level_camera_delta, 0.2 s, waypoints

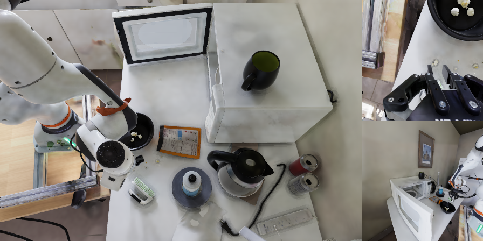R -207 892 253, -9 98 18, 92 1 40, 27. Camera 960, 0 89 46, 100 0 0

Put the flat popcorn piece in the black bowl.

R507502499501499499501
